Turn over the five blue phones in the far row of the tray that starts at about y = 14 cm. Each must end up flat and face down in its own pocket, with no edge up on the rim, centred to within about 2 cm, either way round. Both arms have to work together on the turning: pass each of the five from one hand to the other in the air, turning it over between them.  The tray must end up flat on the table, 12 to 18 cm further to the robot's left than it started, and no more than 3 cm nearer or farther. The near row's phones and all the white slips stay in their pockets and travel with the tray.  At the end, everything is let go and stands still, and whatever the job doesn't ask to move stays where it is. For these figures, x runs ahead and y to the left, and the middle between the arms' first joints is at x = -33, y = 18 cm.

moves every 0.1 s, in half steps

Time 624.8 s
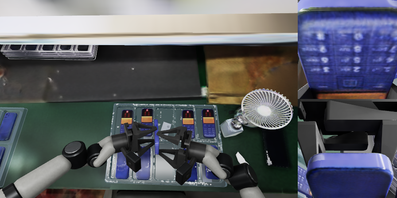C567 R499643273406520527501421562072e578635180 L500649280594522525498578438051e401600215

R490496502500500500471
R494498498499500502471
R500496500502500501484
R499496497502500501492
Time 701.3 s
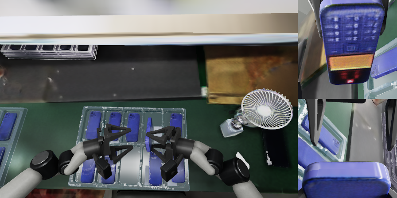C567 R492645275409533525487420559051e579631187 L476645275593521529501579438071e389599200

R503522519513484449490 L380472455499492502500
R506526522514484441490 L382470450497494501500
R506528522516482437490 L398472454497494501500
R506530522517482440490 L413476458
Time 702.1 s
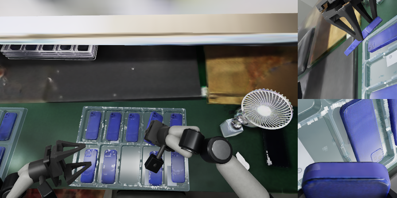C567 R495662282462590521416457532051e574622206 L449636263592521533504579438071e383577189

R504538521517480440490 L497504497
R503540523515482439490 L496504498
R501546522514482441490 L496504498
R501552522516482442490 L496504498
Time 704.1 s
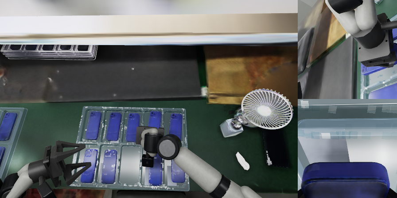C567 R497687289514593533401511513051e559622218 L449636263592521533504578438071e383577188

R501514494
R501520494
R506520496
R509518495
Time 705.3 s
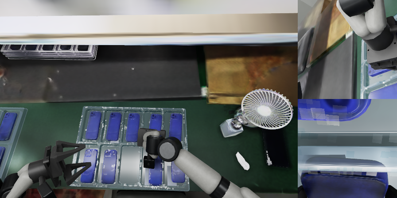C567 R498692288513594533401510512057e559622218 L449636263592521533504578438071e383577188

R505500498
hold
hold
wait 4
R503490499
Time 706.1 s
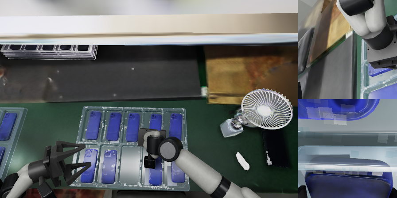C567 R498692288513593533401510512056e560622218 L449636263592521533504578438071e383577188

R501478498
R499450487
R498428475
R498414454
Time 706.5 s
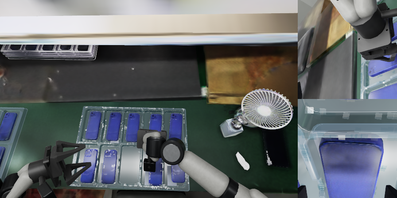C567 R498683286513594533401510511056e563619217 L449636263592521533504578438071e383577188

R501414437
R500432428
R502446434e538448492
R502466451e528444501
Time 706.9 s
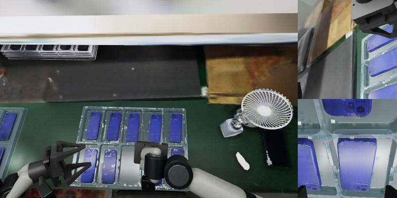C567 R497668272513594533401510511056e572612214 L449636263592521533504578438071e383577188

R504472476
R502484496
R498496495
hold
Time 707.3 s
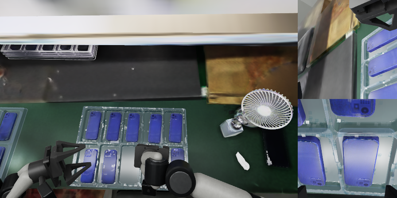C567 R498664269513593534401510511056e574607214 L449636263592521533504578438071e383577188

hold
R496500498
R496500498
R496500498
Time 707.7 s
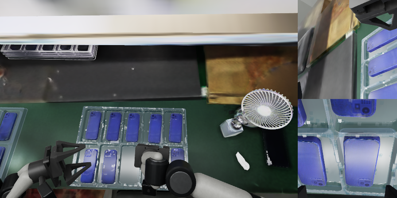C567 R498664269514593533401510512056e574607214 L449636263592521533504578438071e383577188

hold
hold
hold
hold
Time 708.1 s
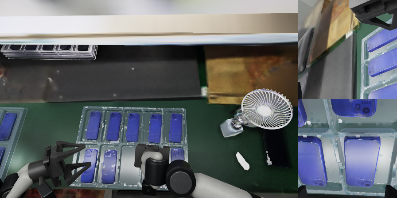C567 R498664269514593533401510512056e574607214 L449636263592521533504578438071e383577188

hold
hold
hold
hold
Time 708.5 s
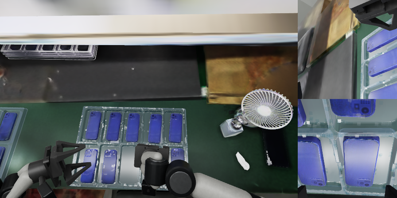C567 R498664269514593533401510512056e574607214 L449636263592521533504578438071e383577188

hold
hold
hold
hold
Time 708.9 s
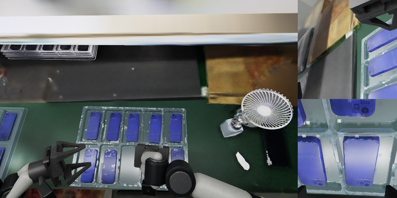C567 R498664269514593533401510512056e574607214 L449636263592521533504578438071e383577188

done
